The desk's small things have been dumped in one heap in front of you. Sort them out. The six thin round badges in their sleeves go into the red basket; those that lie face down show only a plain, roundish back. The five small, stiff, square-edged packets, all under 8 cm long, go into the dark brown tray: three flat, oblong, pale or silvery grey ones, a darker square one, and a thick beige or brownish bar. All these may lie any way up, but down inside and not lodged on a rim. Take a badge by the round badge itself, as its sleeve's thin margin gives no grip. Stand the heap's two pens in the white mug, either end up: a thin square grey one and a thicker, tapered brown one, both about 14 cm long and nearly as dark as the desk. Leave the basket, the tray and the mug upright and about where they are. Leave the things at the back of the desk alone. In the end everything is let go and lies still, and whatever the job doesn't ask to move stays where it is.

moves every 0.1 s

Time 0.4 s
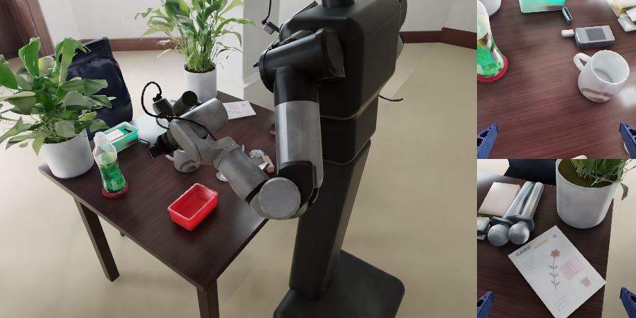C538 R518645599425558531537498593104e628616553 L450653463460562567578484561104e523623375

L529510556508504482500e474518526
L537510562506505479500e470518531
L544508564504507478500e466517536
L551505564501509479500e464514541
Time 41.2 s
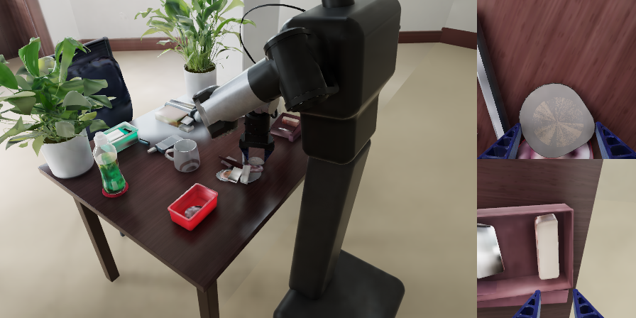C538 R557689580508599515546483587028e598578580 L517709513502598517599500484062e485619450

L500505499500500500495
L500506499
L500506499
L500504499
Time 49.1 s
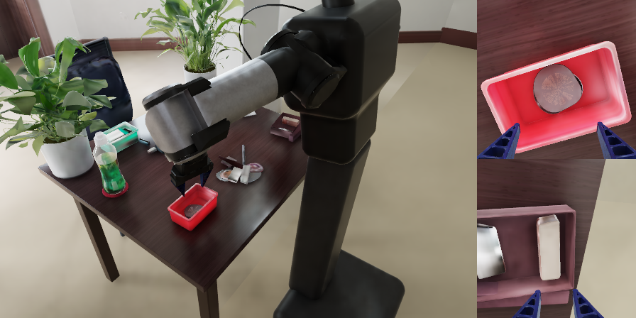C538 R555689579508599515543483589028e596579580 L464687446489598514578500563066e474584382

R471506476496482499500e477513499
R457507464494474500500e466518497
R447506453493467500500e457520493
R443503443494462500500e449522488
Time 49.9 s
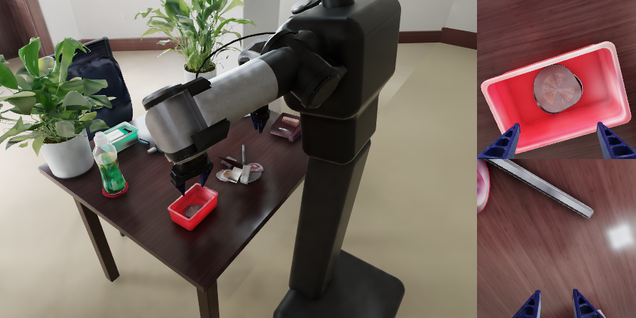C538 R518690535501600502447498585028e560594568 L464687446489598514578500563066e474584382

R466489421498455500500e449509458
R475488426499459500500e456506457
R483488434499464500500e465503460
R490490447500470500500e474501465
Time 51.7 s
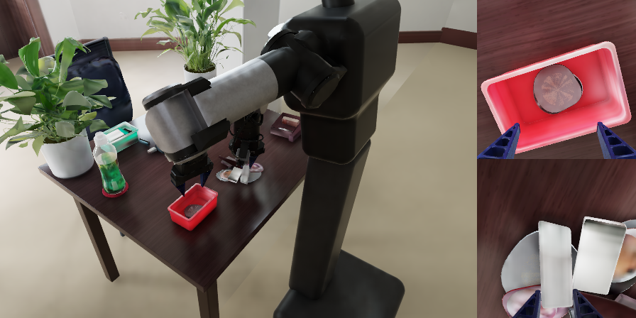C538 R506703494500600500402500519028e540606539 L464687446489598514578500563066e474584382

hold
hold
R501503499500500500511
R500505500501500500511
R500507500501500500507
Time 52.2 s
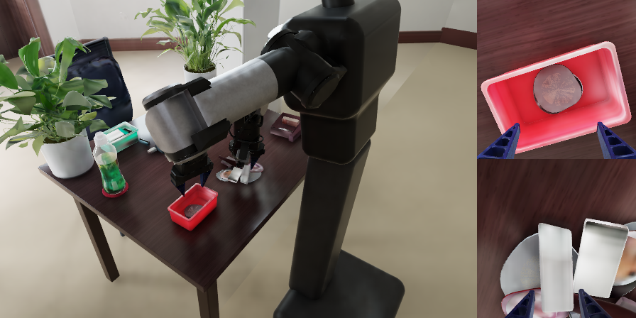C538 R506704493500600500402500518038e540607538 L464687446489598514578500563066e474584382

R500507500
R501507500
R501506500
R501506500
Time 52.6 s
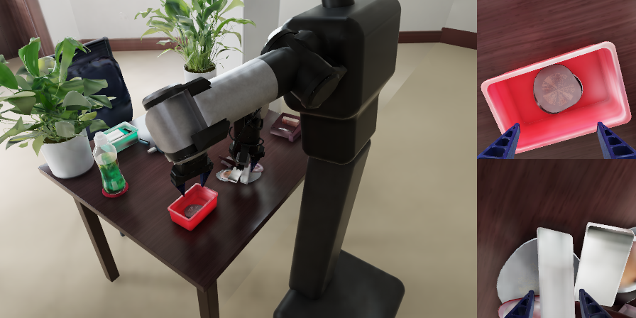C538 R506706493500600501402500518038e540608537 L464687446489598514578500563066e474584382

R500506500
R500504500
hold
hold
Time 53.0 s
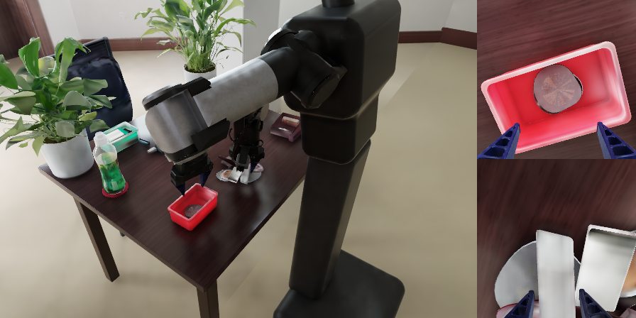C538 R506708493500600501402500519038e540608537 L464687446489598514578500563066e474584382

hold
R500500500499500500470
R500500500500500500470
R500500501500500500482
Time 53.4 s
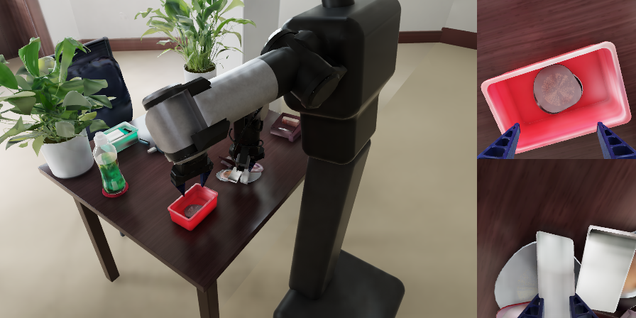C538 R506708493500600500402500518021e540608537 L464687446489598514578500563066e474584382

R500499500500500500488
R500499500500500500488
R500500500500500500488
R500476501
R500452501
R502450507
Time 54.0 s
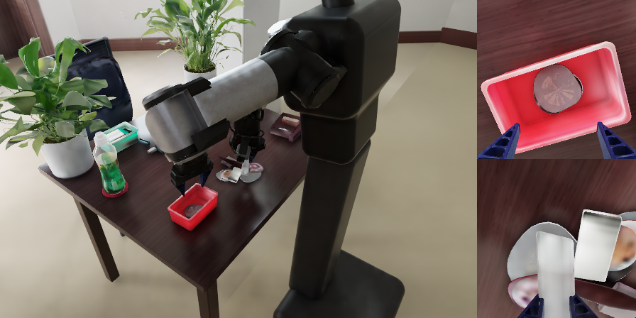C538 R507696494500600501402500519021e539603541 L464687446489598514578500563066e474584382

R508461515
R507480511
R502494501
hold
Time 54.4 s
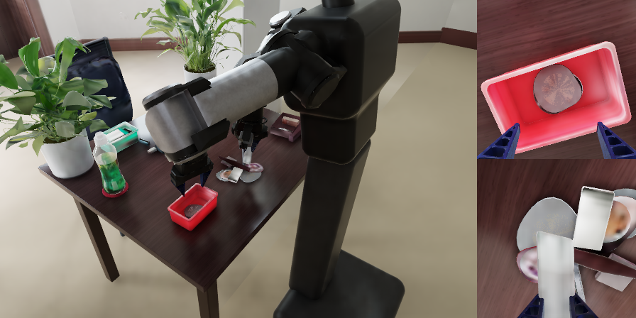C538 R509689498500600501402500518021e541599547 L464687446489598514578500563066e474584382

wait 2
R501500501499502500490e502501503
R502502505497508500490e509504510
R502504512494517501490e519507519
R504507520492526502490e530510528
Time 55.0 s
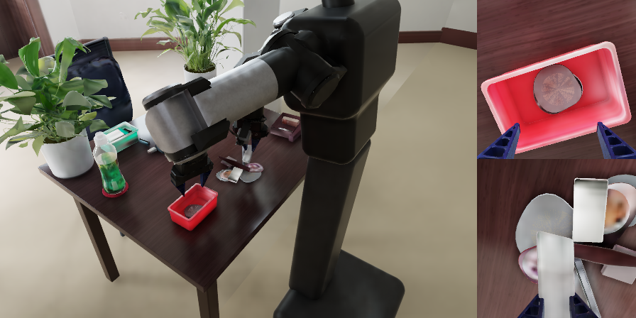C538 R510690501498600495407500536021e546601552 L464687446489598514578500563066e474584382

R507508528490533502490e540511533
R511509537490537502490e550511535
R516510546491541503490e559509535
R524510553493544502490e566504532
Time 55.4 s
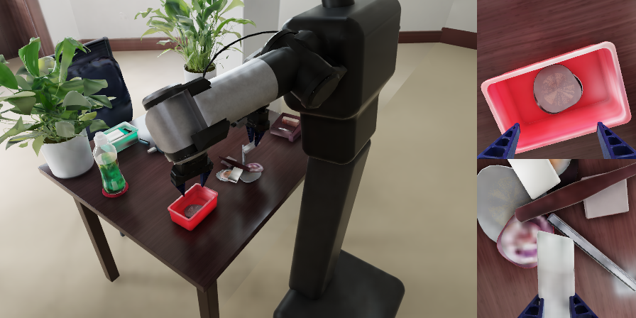C538 R514694518488598485441505580021e567604566 L464687446489598514578500563066e474584382

R532508560495545501490e571498527
R538505565497544502490e573491521
R545502566499541502490e572483516
R549498562501537501490e565477510
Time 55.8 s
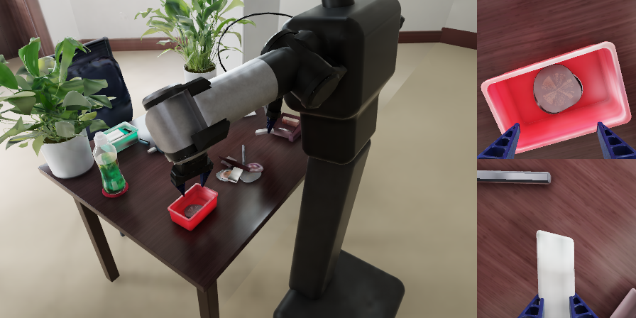C538 R530696545479597493500507600021e595599575 L464687446489598514578500563066e474584382

R550494558503534500490e557472505
R548491551504529500490e548470501
R543489542504523501490e540470499
R535489532504517501490e530473498
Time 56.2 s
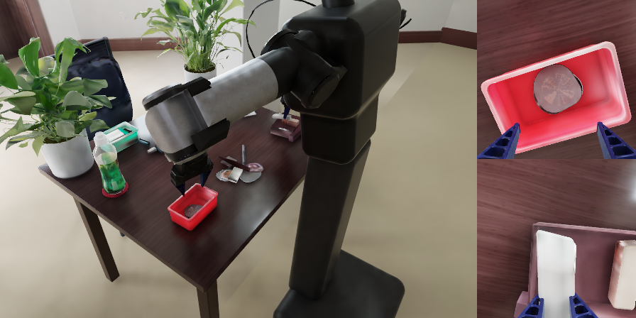C538 R549692566478597507538502592021e614588576 L464687446489598514578500563066e474584382

R527491523503512500490e519479498
R515494512502507500490e510487499
R506497505e504495499
hold
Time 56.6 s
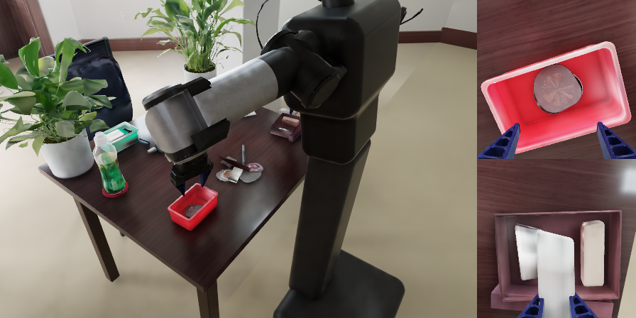C538 R554690570478597511547500588021e619583575 L464687446489598514578500563066e474584382

hold
hold
hold
R498510501e498508499
R498532502e495526497
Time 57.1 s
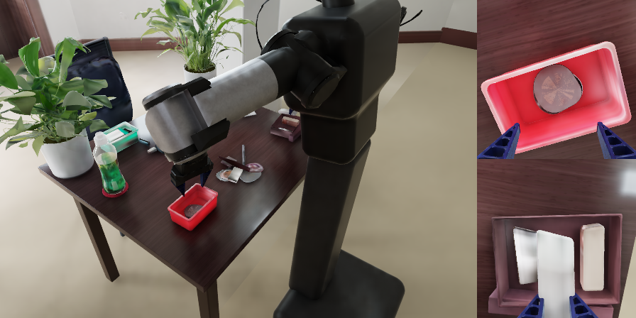C538 R553693571478597512546500589021e618585575 L464687446489598514578500563066e474584382

R501551500e493538493
R505545498e494532493
R505522499e497515496
R502505501
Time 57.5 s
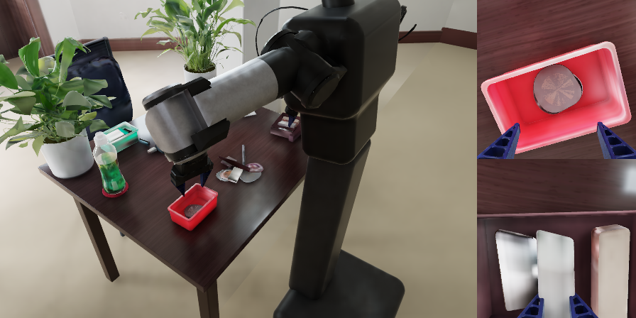C538 R554706570478597512546500589021e616595573 L464687446489598514578500563066e474584382

hold
hold
hold
R500500500500500500514
R500499500500500500510
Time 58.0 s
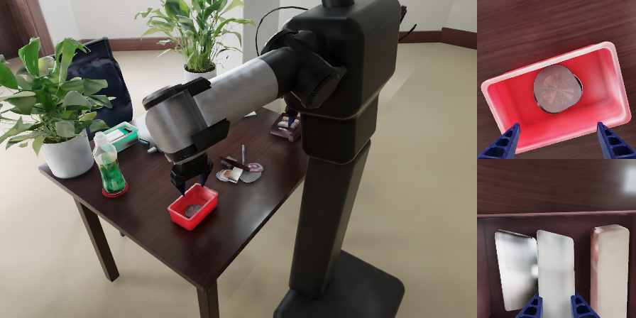C538 R554706570478597512546500589027e616595573 L464687446489598514578500563066e474584382

R501498500500500500507
R501497500
R500481500
R500465500
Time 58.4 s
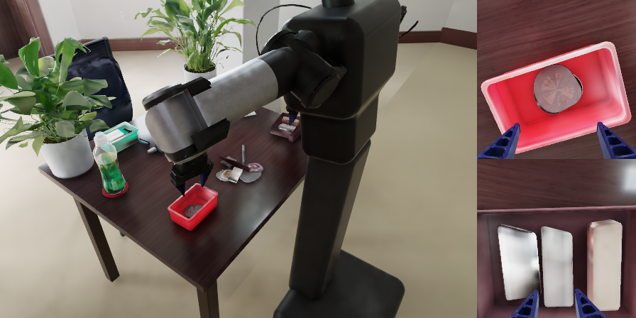C538 R555701570479597511547500588031e617591574 L464687446489598514578500563066e474584382

R497457501
R498458499
R498475499
R498492499
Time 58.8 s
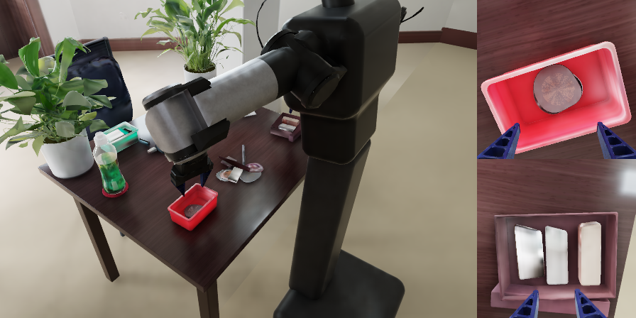C538 R554688571478597512546500589031e619582575 L464687446489598514578500563066e474584382

hold
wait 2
R497501498499499500500e497503501
R488504493499496500500e492510501
R476508487498491500500e484519502
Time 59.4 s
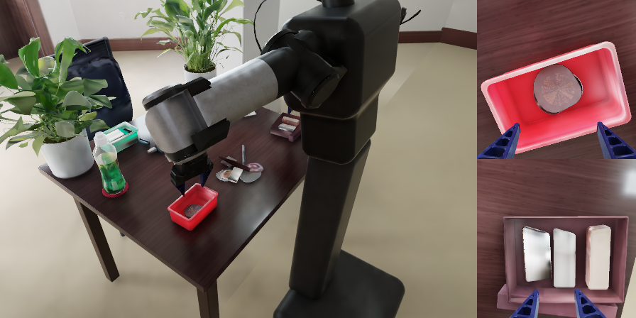C538 R551690568478597509542501591031e616585575 L464687446489598514578500563066e474584382

R465510478497485501500e475526502
R455510471497481501500e466530502
R447509461497477500500e455533500
R441506452497472500500e445532496
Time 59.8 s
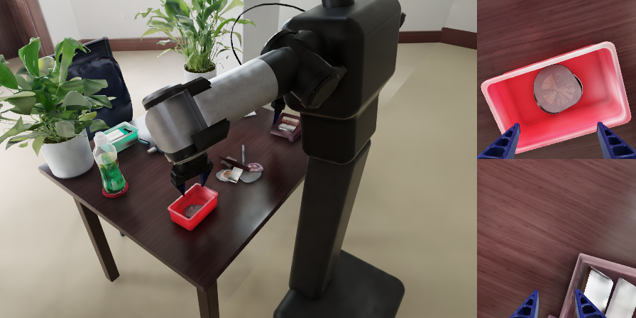C538 R532694554477597497512506599031e601597575 L464687446489598514578500563066e474584382

R440502444497467501500e438527492
R442497439499464500500e432521486
R447493435501461500500e427515480
R453489433502459500500e427507473
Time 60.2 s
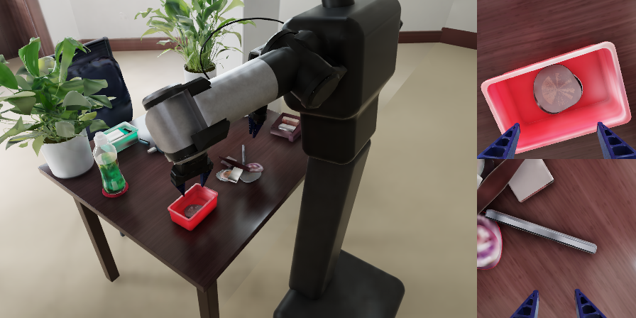C538 R510692527482597484458507591031e573605568 L464687446489598514578500563066e474584382

R463487436505460499500e431500468
R470486441506461499500e436494464
R479486447507463499500e445490463
R486488458508468499500e456488465
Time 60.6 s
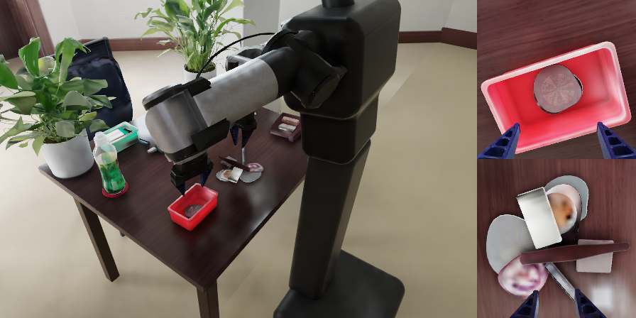C538 R499686502492599485417502555031e549603554 L464687446489598514578500563066e474584382

R491489466507474499500e466489469
R494492477506481499500e476491476
R497496487504489499500e487494485
R499499496501496499500e495497495
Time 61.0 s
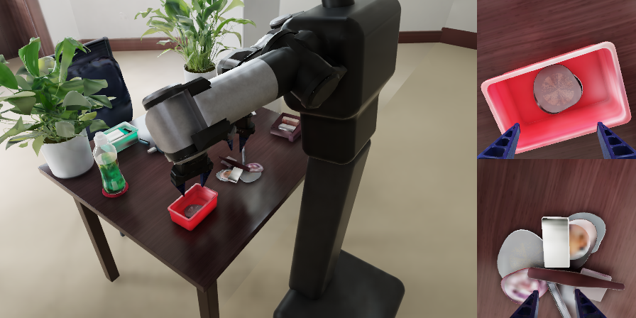C538 R497684493496599490406500534031e540600545 L464687446489598514578500563066e474584382

hold
hold
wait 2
R499522500502501501500e501510494
R499562499504501503500e504528480
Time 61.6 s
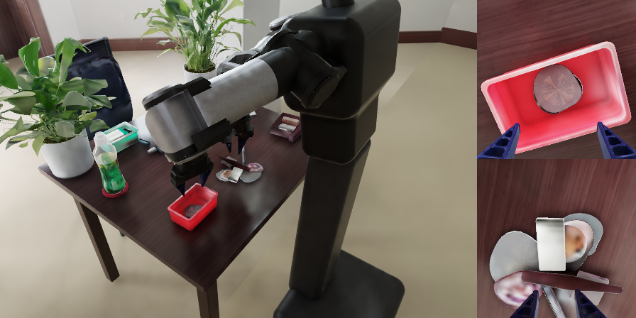C538 R496690493494600492406497534031e540602543 L464687446489598514578500563066e474584382

R504572498505500503500e507533476
R507540501503500501500e505518486
R502510500
hold
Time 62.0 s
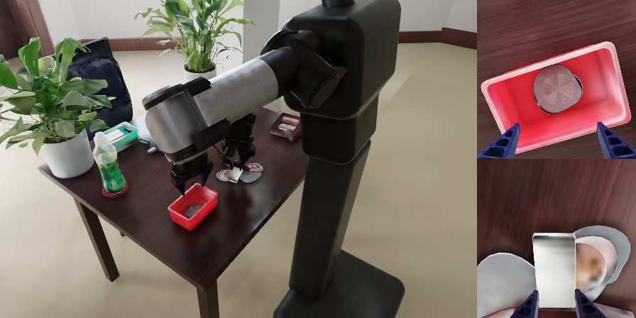C538 R497704493492600495406495534031e542609538 L464687446489598514578500563066e474584382

hold
hold
hold
R500502500500500500514
R500505500500500500514
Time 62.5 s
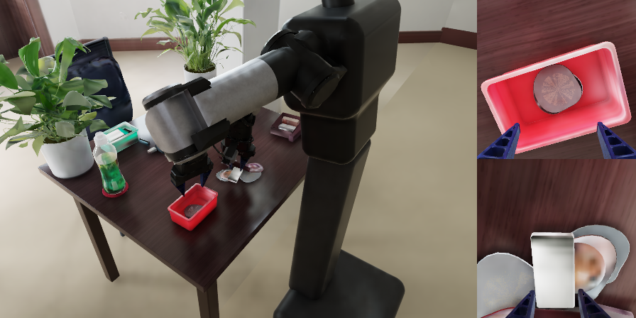C538 R497705493492600495406494534040e542609538 L464687446489598514578500563066e474584382

R501507499500500499509
R501507499
R501506499
R501506500
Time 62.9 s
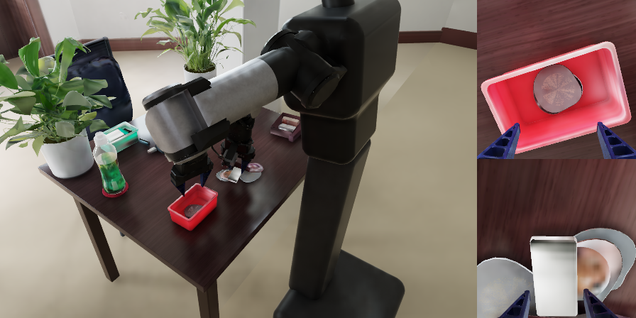C538 R497707493493600495406495534045e542611537 L464687446489598514578500563066e474584382

R500506500
R500507500
R501506499
R501503499
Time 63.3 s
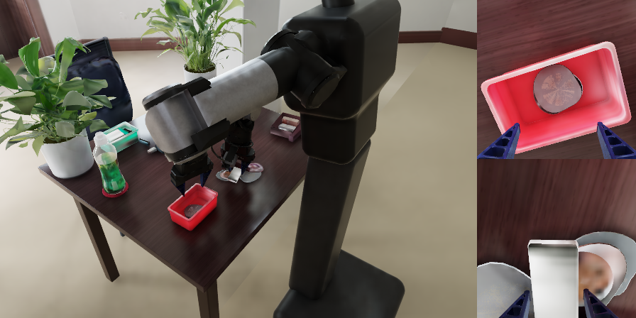C538 R497709494493600495406495534045e542611536 L464687446489598514578500563066e474584382

R500500500
hold
R500499500
R501498500
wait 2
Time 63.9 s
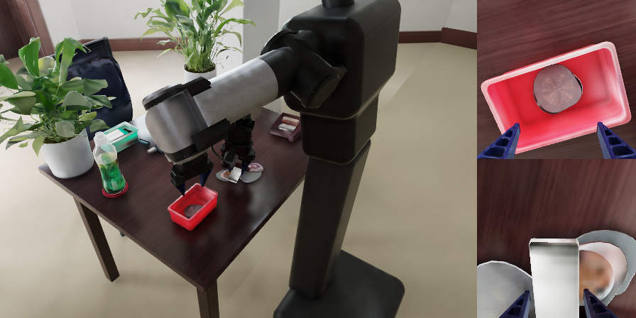C538 R497709494493600495406495534045e542611536 L464687446489598514578500563066e474584382

hold
hold
R500499500500500500473
R500500500500500500473
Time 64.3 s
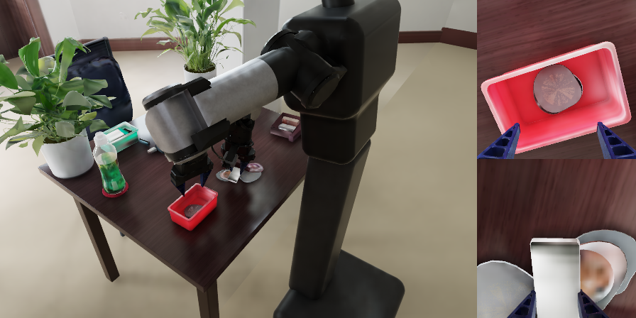C538 R497709494493600495406495534034e542611536 L464687446489598514578500563066e474584382

R500500500500500500483
R500500500500500500485
R500500500500500500485
R500500500500500500486
R500476500
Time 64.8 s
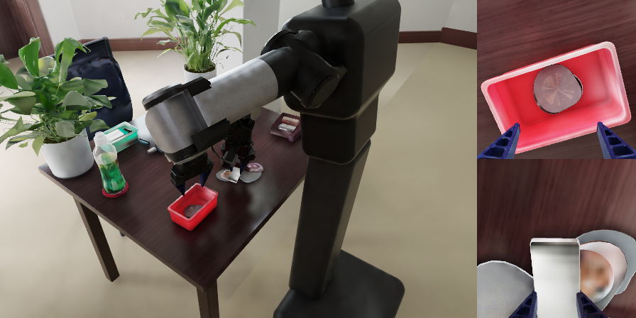C538 R498707494494600495406496534032e542610538 L464687446489598514578500563066e474584382

R500452500
R502450506
R510459514
R508479511
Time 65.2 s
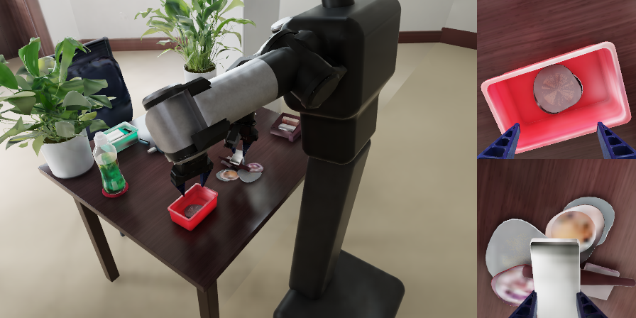C538 R500690498493600496406495534032e542603546 L464687446489598514578500563066e474584382

R501493501
R500500498
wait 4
R501501501499502500490e502501502
R504502507497507499490e508502509
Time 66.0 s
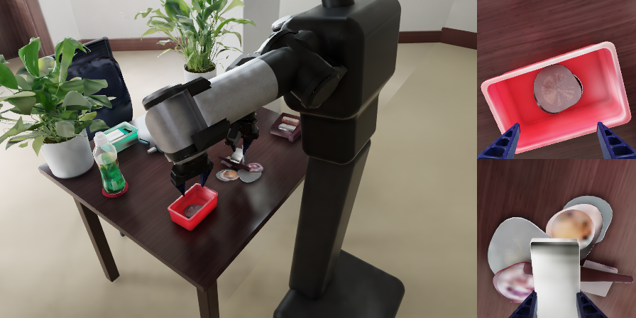C538 R500690498493600494407496536032e544602548 L464687446489598514578500563066e474584382

R508505516494515499490e517505518
R511507525492522498490e527506526
R516509532490527497490e536507531
R521509538490532497490e545505534
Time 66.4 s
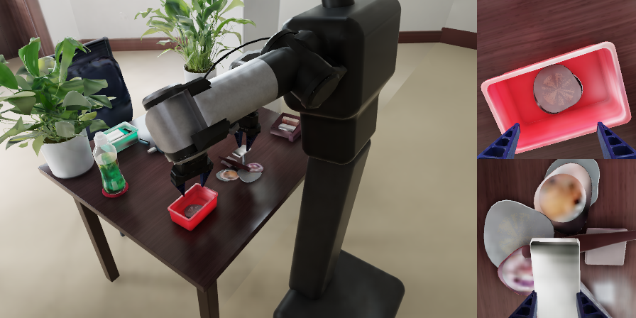C538 R505693509492599485424504565032e555604558 L464687446489598514578500563066e474584382

R527509545490536497490e553503534
R531507549491538497490e559499533
R536506554492539497490e564493529
R541503555494538497490e565488524
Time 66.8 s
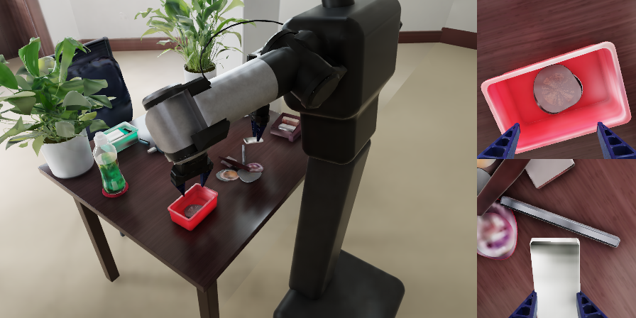C538 R518695530486597479471516594032e579602571 L464687446489598514578500563066e474584382

R545500557496537497490e564482518
R546497553497535497490e561477513
R547494550499532497490e554473508
R544492544500527497490e547472504
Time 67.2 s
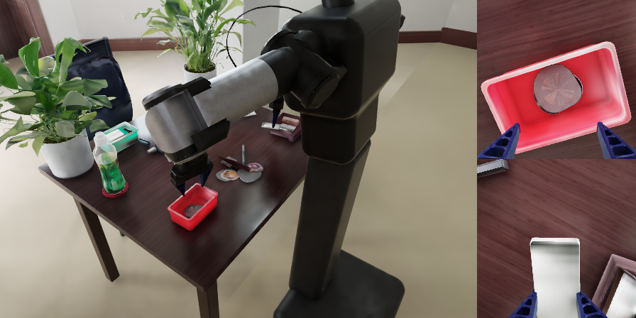C538 R536693552480597484520520596032e602593577 L464687446489598514578500563066e474584382

R540490537501523498490e538472501
R533491529502519498490e530475499
R525492521501513498490e520481499
R514495511500507499490e511489499
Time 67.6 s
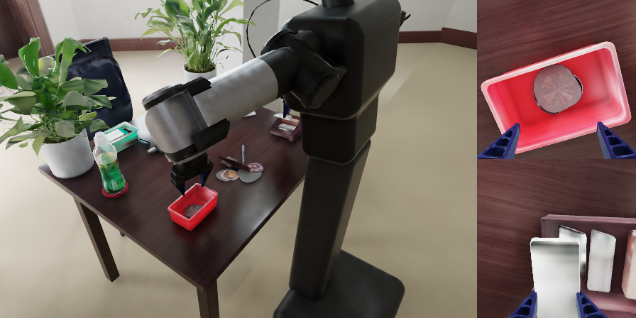C538 R548690564480597491542517589032e613584577 L464687446489598514578500563066e474584382

R506498505501503500490e505495499
hold
hold
hold
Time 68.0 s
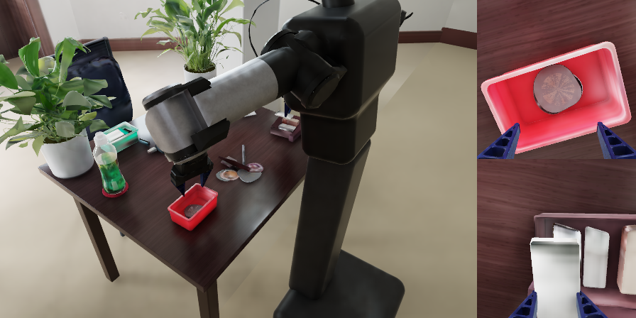C538 R549690564479597491544517588032e614585576 L464687446489598514578500563066e474584382

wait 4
R499514501e497510499
R499540501e492529496
R503548498e491533494
R505528498e495518496
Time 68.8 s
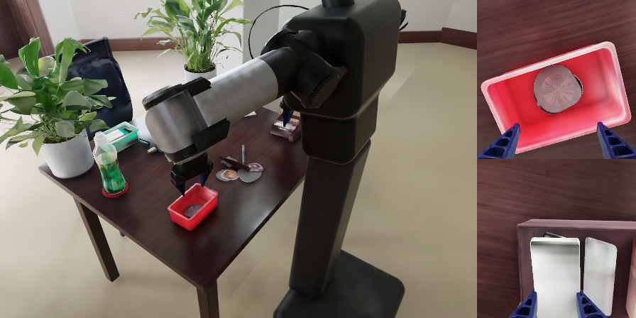C538 R548703564479597492544517588032e612592575 L464686446489598514578500563066e474584382

R502507501
hold
hold
hold
R500500500500500500514
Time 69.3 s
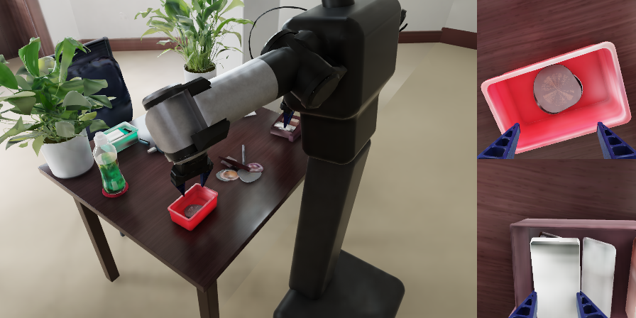C538 R549703564479598492544517588032e611593575 L464686446489598514578500563066e474584382

R500499500500500500510
R500498500500500500507
R500497500
R500483500
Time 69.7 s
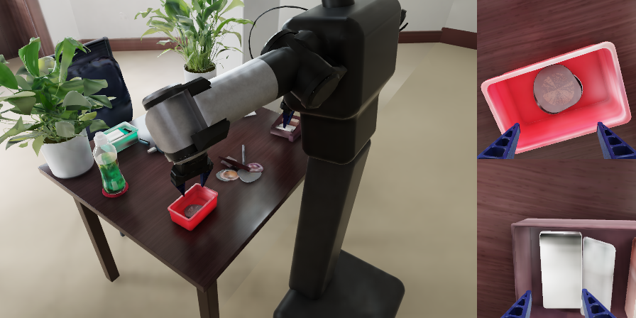C538 R549702564480598492544517588042e612591575 L464686446489598514578500563066e474584382

R500470500
R498465500
R499466499
R499479499
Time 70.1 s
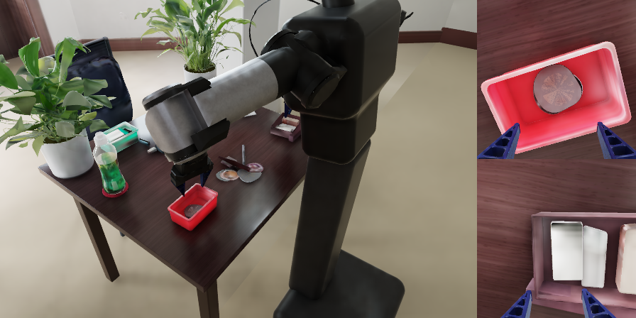C538 R549689564479598492544517588042e614583577 L464686446489598514578500563066e474584382

R499493500
hold
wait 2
L501500502500501500500e499502502
L503501508500505500500e497505506
